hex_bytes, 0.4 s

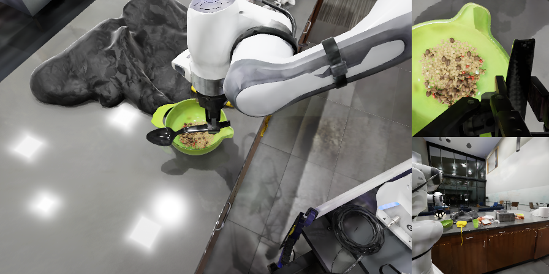R 10 569 373, 1 100 -1, 5 -1 -100, 20. Camera 746, -1 86 51, 100 1 0

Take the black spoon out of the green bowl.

6BE9D48A87FE6F4822FFF
